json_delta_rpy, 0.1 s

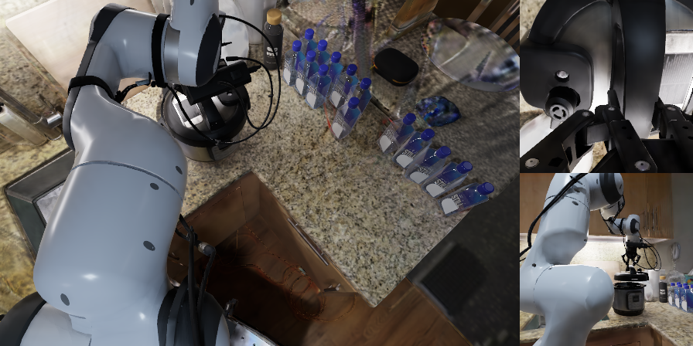R 590 309 476, 8 18 -98, -82 57 4, 31. Camera 235 -37 1068, 35 18 -92, 45 -89 0

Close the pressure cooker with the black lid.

{"arm": {"position": {"x": 0.0, "y": 12.2, "z": -7.7}, "rotation": {"roll": 0.1, "pitch": -0.1, "yaw": 0.3}, "grip": 0.00}}
